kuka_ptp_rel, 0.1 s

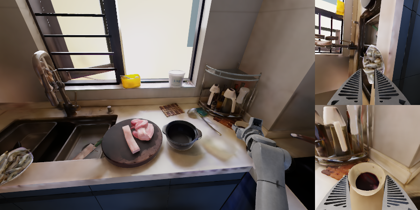R joints -49 3 24 -114 -1 -51 -4, 620 -511 38, 78 -42 -46, -47 -88 0, 102. L joints 126 22 -67 -105 22 -39 -14, 247 646 132, 88 10 -46, -44 -14 -89, 33. Base. Camera 46 23 580, 84 -1 -54, 0 -100 1

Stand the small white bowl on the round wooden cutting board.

R: PTP_REL {A1 0.26, A2 -0.13, A3 0.00, A4 -0.90, A5 0.00, A6 -1.19, A7 0.00}
R: GRIP(95.8)
L: GRIP(35.2)
